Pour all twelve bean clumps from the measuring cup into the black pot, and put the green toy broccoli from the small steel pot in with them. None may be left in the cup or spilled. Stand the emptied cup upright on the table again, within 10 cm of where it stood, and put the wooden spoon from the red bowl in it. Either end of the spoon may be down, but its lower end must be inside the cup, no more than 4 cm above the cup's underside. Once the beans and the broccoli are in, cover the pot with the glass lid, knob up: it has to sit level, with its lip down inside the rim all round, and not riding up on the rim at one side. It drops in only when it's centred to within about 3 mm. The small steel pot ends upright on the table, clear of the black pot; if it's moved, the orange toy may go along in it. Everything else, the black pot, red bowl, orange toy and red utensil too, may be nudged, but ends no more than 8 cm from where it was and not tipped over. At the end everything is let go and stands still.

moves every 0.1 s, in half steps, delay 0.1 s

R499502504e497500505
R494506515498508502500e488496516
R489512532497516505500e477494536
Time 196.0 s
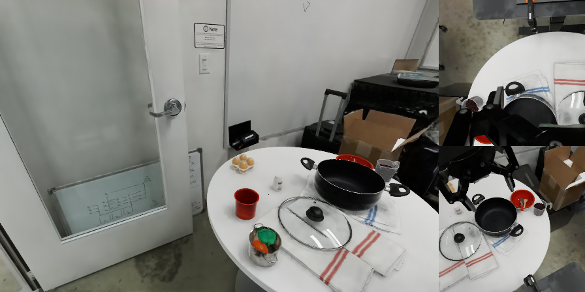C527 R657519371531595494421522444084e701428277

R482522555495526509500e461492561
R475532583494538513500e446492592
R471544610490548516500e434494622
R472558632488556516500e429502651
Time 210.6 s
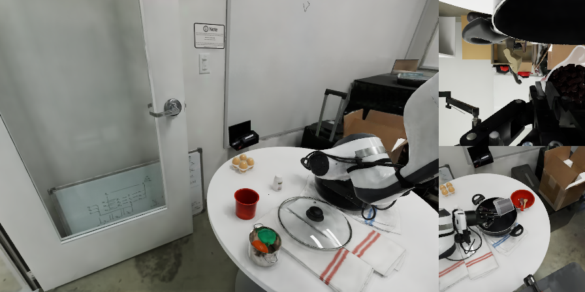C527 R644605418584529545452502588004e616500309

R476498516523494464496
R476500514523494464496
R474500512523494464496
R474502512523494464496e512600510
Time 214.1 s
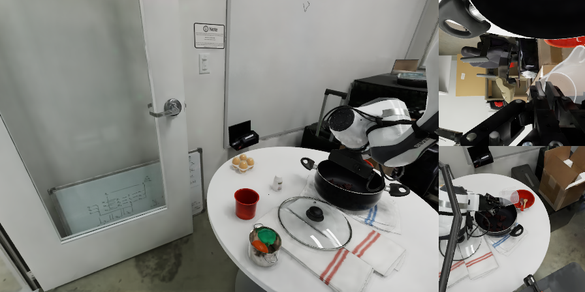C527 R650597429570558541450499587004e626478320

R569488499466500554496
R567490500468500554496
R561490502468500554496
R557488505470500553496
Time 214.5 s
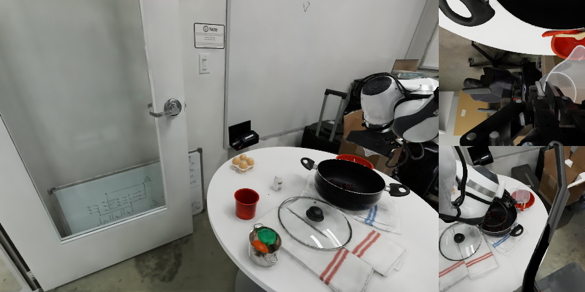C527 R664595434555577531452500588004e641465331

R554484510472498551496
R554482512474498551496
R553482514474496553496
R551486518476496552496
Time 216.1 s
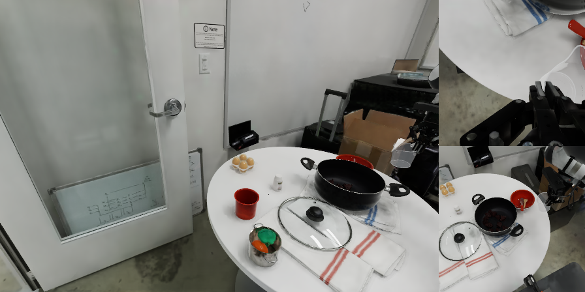C527 R702604442469594483456502590004e706469360

R478598528495498519496
R478576526496498515496
R480564527498500512496
R480554527498500512496
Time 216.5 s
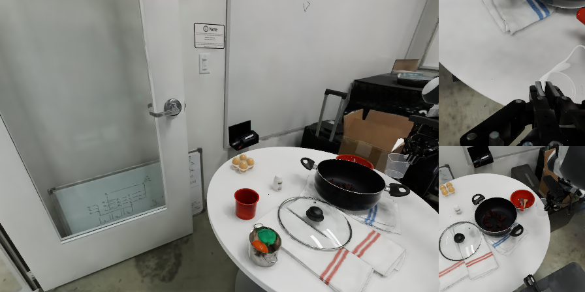C527 R702617444464591480455502589004e709482365

R480546525498500512496
R481542523498500512496
R481538521498500511496
R481534519500500510496
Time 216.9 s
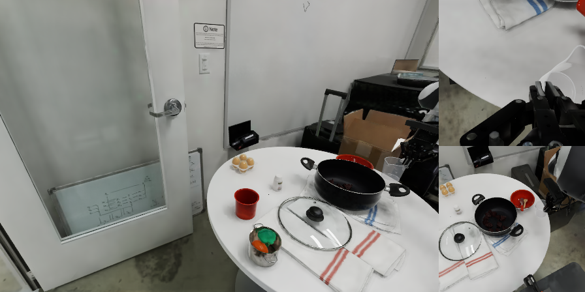C527 R702623446461590479455502589004e710489367

R480532515499500508496
R480530511499500508496
R479530507499500506496
R479526505499500506496
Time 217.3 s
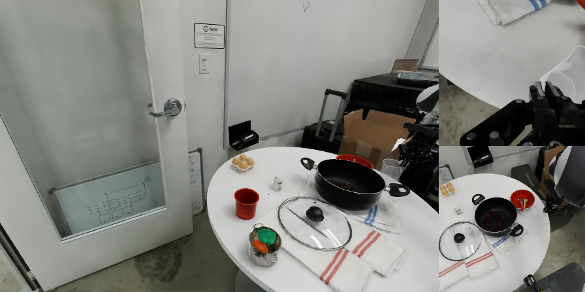C527 R702626448460589479455502589004e711494368

R479520505501500506496
R479516505501500506496
R481512505501500506496
R481510505501500506496
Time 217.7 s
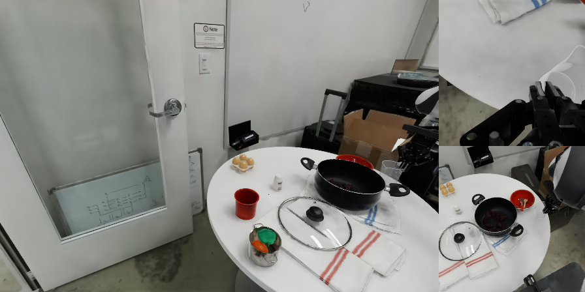C527 R702628448460589479455502589004e711495368

R481510505501500506496
R482510503
R488508502
R494504501
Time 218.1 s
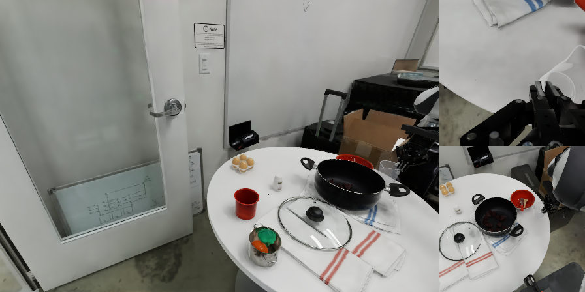C527 R700628448458588479455500590004e711496368

hold
hold
hold
hold
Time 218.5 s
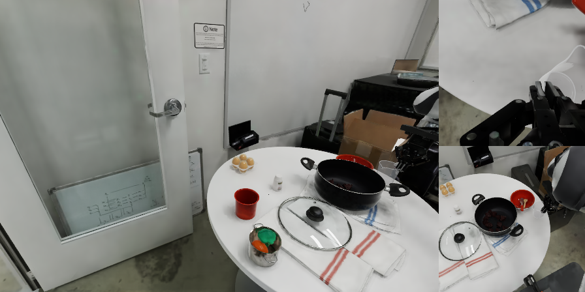C527 R700629449458588479455500590004e711497368

R502502498498500500526
R500500498498500500526
R502500498500500500524
R502498502500500498515
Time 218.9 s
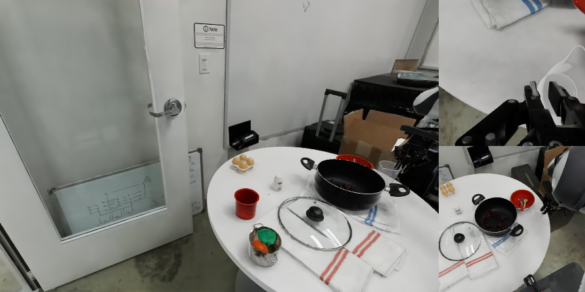C527 R699629448458588479455500589020e711497368

R507468505500500498506
R511440506
R507416509504494497500
R506400509505488495500
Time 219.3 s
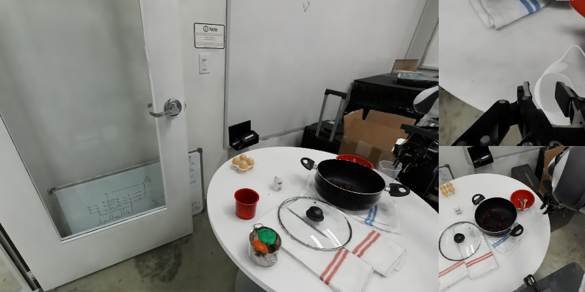C527 R700627450457588479455499589030e711496368

R491416509511476490500
R476440504516464483500
R464468500517456479500
R458486501521452476500
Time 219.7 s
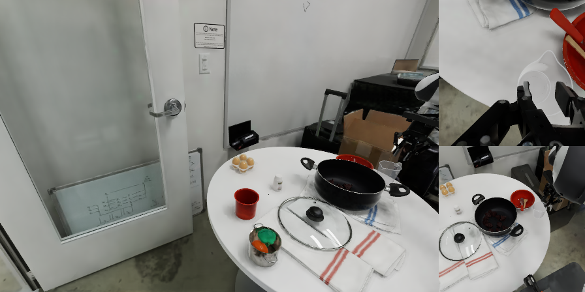C527 R698616455461590481446494584030e709491367

R460494502523452476500
R464496506525452476500
R471492507525452478500
R473488508525450478500
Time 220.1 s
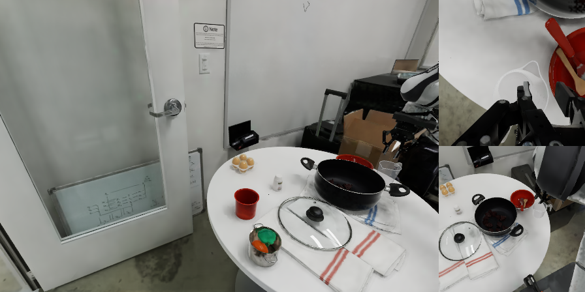C527 R689616458473595484428491569030e702489368

R473486508525450478500
R473484508525450478500
R471484509525450478500
R471484509525450476500
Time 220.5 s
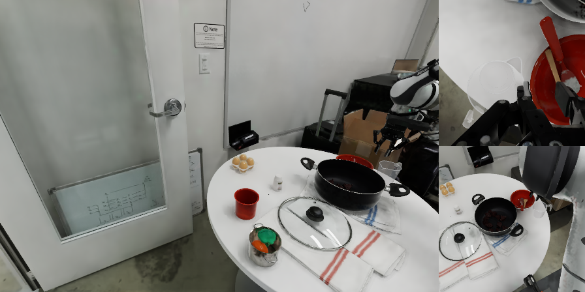C527 R683616462483598491413490549030e696487368

R471486511525452476500
R469486511525452478500
R471500511525452478500
R475510508523456480500
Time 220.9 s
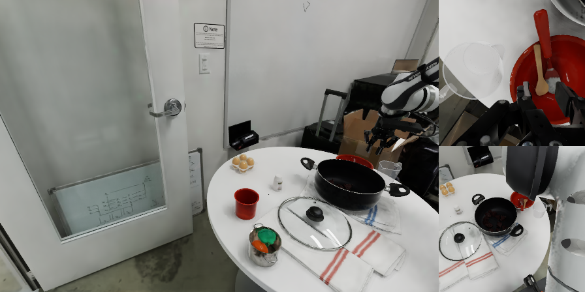C527 R676617466492600500404493527030e691487368

R485514504520464483500
R494520501514474488500
R502524500511482490500
R508524499507488493500
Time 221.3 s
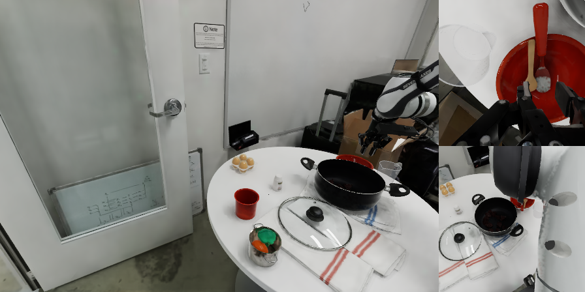C527 R672620467497600506401497511030e687488368

R508520501507490493500
R505518503507492493500
R503514506507492493500
R501514506507492493500
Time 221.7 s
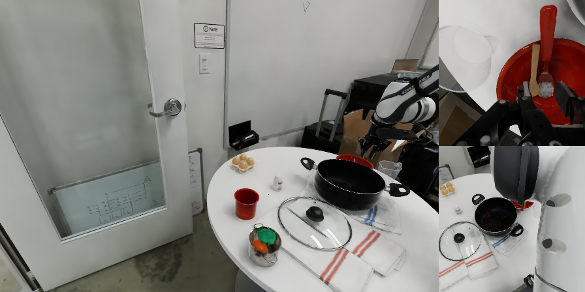C527 R673623467498600507400497509030e687490368

R499514508507492493500
R502508510507492493500
R502504512507494495500
R502500512507494495500
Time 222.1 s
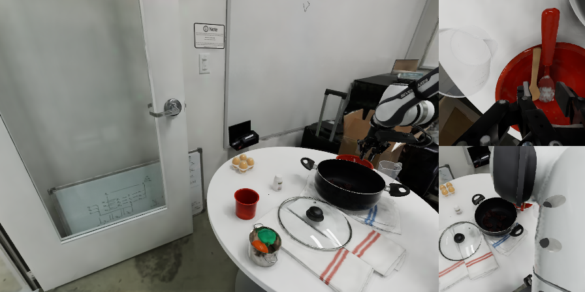C527 R672626466499600507400498508030e687491368

R504496512505494495500
R504496510505494495500
R504496510505494495500
R501498508505496495500
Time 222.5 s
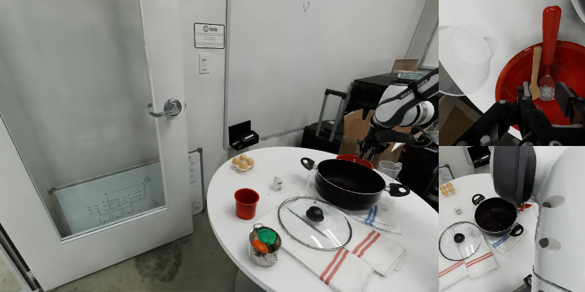C527 R672626467499600508400498507030e686491368

R501498504
hold
hold
hold
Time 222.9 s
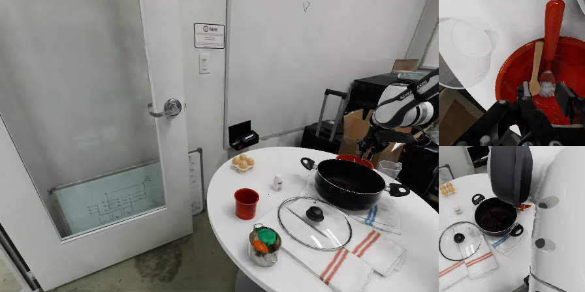C527 R672625468501599510400500505030e686491368

hold
hold
hold
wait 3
R499522496500498500487
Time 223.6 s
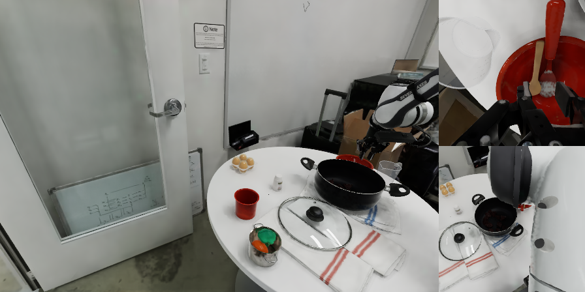C527 R673625468501599510400500506030e686492368

R499542496500498500487
R498542498500498500489
R498548502
R497544509
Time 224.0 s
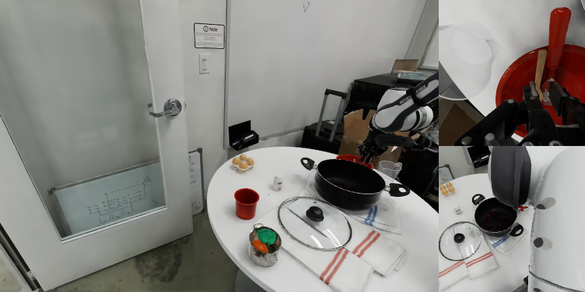C527 R673630466501600510400501505017e686494369

R496540515
R497528517
R497524519
R497520519
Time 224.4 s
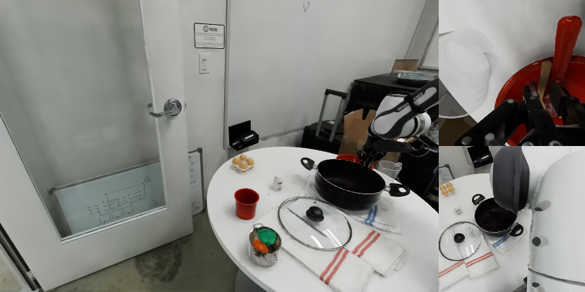C527 R673635465501600509400501505017e686498369

R497520517
R497516517
R497518517
R497520517
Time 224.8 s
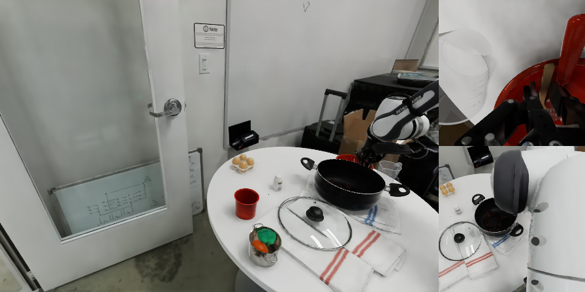C527 R673638465501600509400501505017e686500370

R496522515
R496518515
R496512515
R497506517
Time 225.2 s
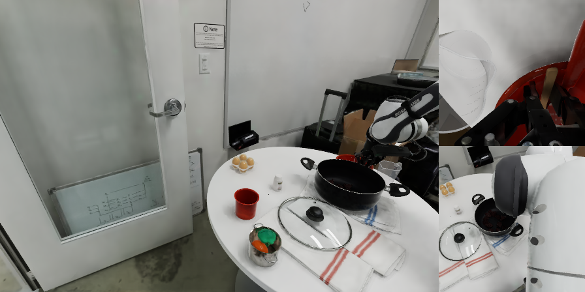C527 R673640465501600509400501505017e685502370

R497502517
R496502515
R496502511
R497504507
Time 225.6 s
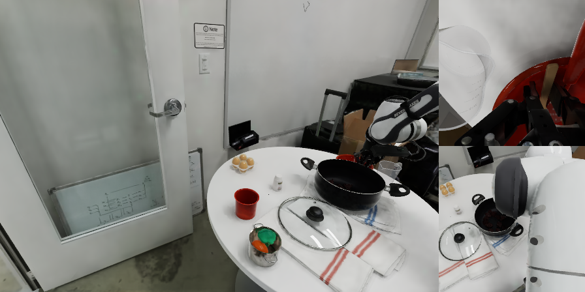C527 R673640467501599510400501505017e685503370

R498502502
hold
hold
R499498496
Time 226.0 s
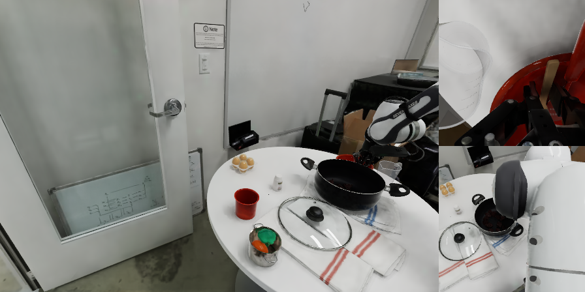C527 R673641468501599511400500505017e685505370

R499498496
R497498496
hold
hold
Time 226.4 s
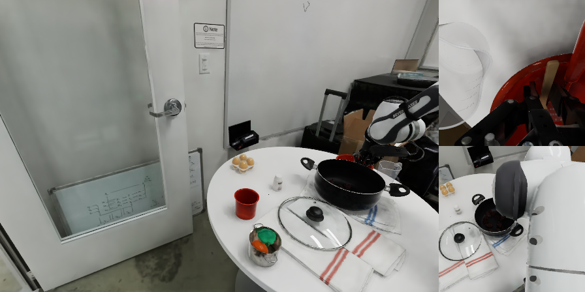C527 R673641468501599510400501505017e685505370

hold
hold
hold
hold
R502498498498498500483
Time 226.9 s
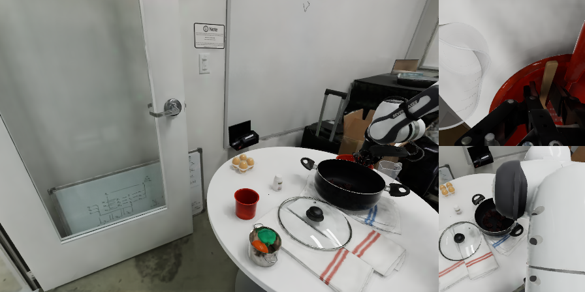C527 R672641468501599510400500505017e685505370

R502498498498498500483
R502496500500498500486
R502496502500498502491
R502468502500498502491
